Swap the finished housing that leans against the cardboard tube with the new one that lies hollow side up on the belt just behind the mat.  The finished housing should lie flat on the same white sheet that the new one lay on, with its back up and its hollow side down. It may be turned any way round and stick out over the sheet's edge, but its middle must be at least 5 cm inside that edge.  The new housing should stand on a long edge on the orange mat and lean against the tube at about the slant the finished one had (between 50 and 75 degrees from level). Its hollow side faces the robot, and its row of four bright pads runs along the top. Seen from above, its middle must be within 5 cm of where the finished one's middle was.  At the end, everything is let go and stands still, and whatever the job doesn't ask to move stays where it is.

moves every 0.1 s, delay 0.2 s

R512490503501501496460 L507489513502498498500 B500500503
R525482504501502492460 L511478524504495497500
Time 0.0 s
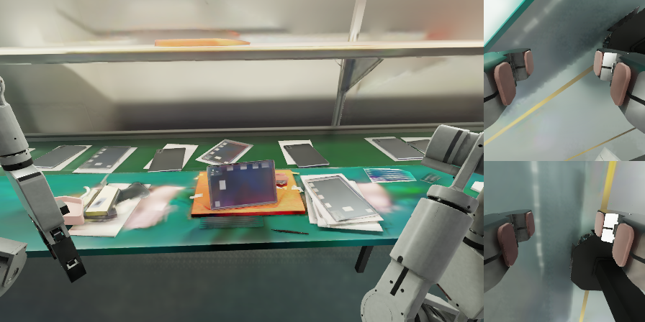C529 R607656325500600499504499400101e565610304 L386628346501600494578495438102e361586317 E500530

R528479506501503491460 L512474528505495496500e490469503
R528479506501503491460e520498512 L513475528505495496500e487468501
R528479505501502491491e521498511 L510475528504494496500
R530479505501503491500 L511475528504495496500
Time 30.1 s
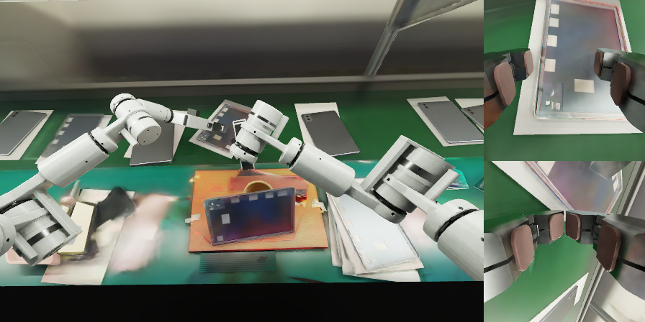C554 R503683409500569572485429568014e582614305 L470681427538573557588489454102e380617299 E500554

hold
hold
hold
hold
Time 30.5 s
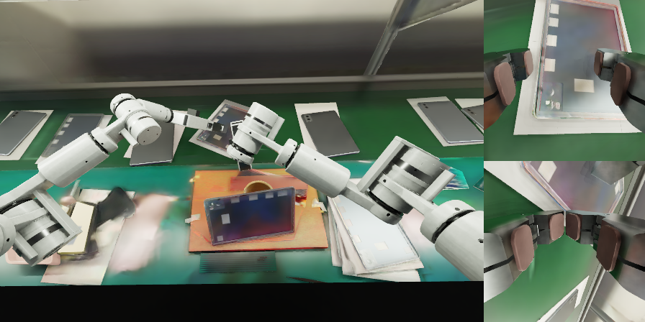C554 R502684410500569572485429568014e580614304 L470681427538573557588489454102e380617299 E500554

R501499500
R501497501
R501498500e498507493
Re498507493
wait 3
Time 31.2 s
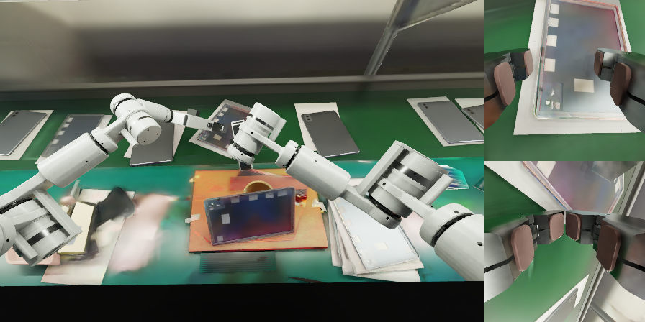C554 R503684410500569572485428568014e579615303 L470681427538573557588489454102e380617299 E500554

hold
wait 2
L500496500
L500492500
L501496500
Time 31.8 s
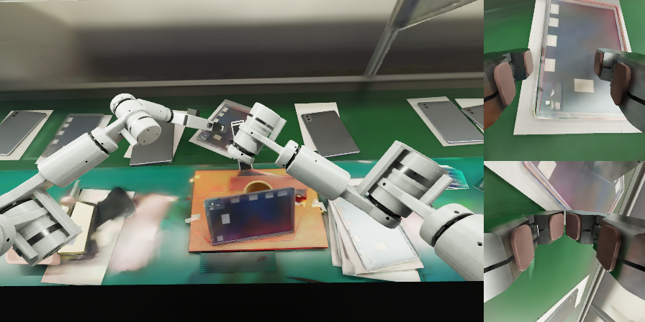C554 R503684410500569572485429568014e579615303 L470681427538573556588489454102e380617299 E500554

L502502499
L502503499
L502502499
L503501498
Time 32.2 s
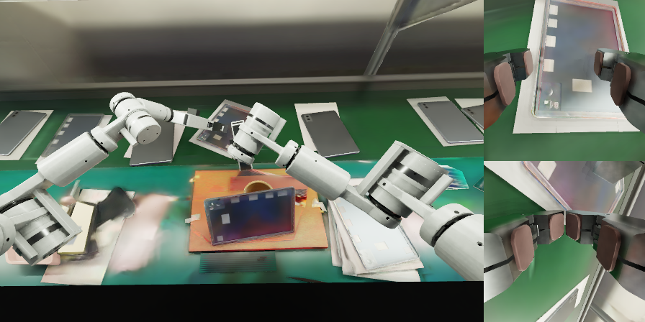C554 R503684410500569572485429568014e579615303 L471680426538573556588489454102e380617300 E500554

L504500498
L504500498
L504500498
L503500498
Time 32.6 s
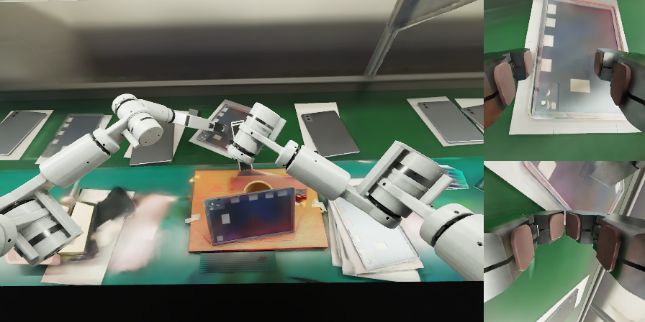C554 R503684410500569572485429568014e579615303 L472681426538573557588489454102e381618299 E500554

L503500498
L503499498
L502499499
L502500499
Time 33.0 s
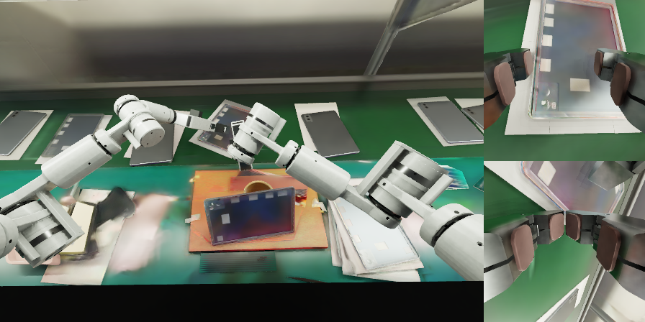C554 R503684410500569572485429568014e579615303 L473681426538573557588489454102e382618299 E500554

L502500499
L502500499
L502499499
L503499498
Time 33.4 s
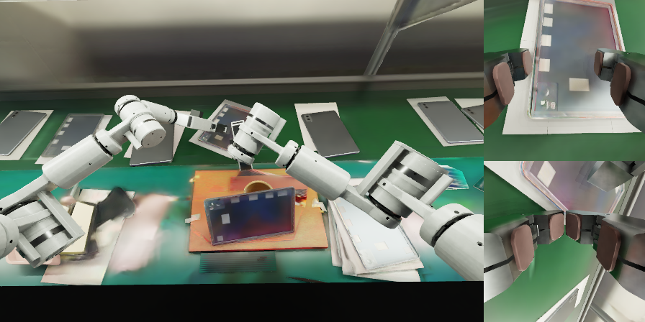C554 R503684410500569572485429568014e579615303 L474681425538573557588489455102e382618299 E500554

L503499498
L503499499
L502500499
L502500498
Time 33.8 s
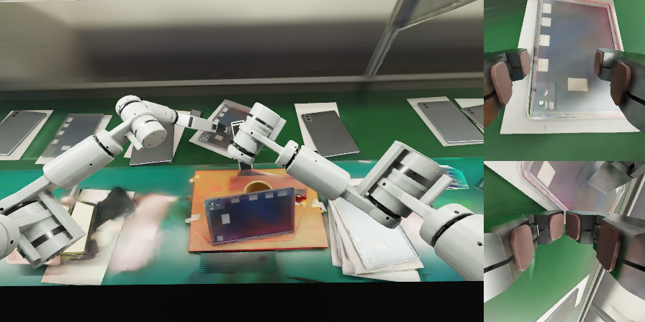C554 R503684410500569572485429568014e579615303 L474681425538573557588489455102e383619299 E500554

L502499499
hold
hold
hold
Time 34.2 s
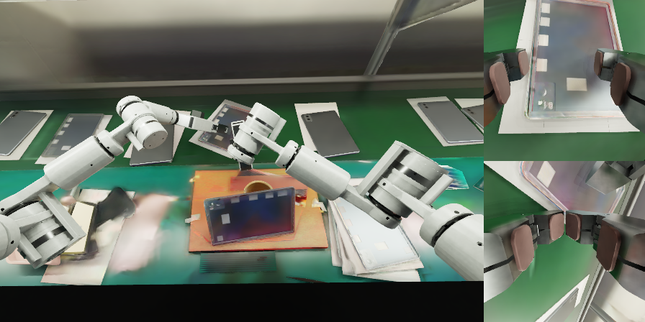C554 R503684410500569572485429568014e580615303 L475681424538573557588490455102e383619299 E500554

hold
L502489500498497495500
L504478500495495490500
L503475501495497488500
L501475501495499488500
L500475501495500488500
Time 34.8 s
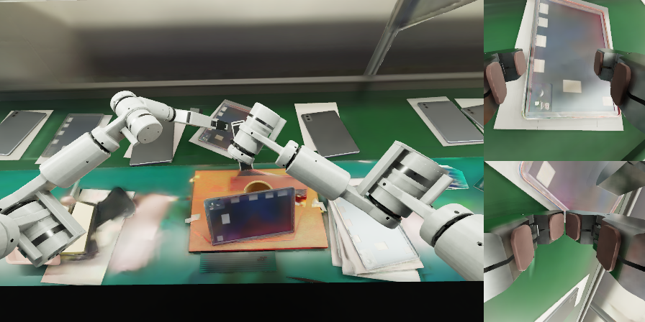C554 R504684410501569572485429568014e580615303 L476676424542572555589479459102e382618299 E500554

L500475501495499488500
L501477500495499488500
L501477500495499488500
L501477500495499488500
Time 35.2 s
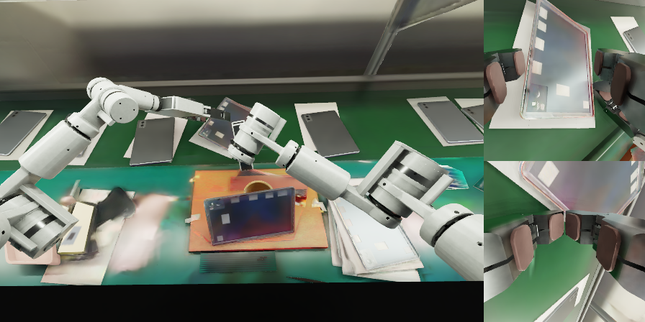C554 R504685410501569572485429568014e580615303 L476665424555567550583461461102e377615300 E500554

L502478499495499488500
L502478499494499488500
L503479499494499489500
L504479499494499489500
